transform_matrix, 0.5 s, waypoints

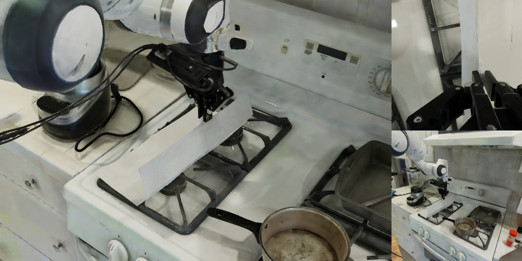R 566 273 159, 0 -1 -100, -16 99 -1, 8. Camera 66 -388 804, 45 62 -64, 81 -58 0
matrix: -0.987 -0.159 0.000 0.566 -0.159 0.987 -0.008 0.273 0.001 -0.008 -1.000 0.159; gripper: 0.008

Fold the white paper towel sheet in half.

matrix: -0.987 -0.159 -0.003 0.555 -0.159 0.987 -0.004 0.355 0.004 -0.003 -1.000 0.142; gripper: 0.000
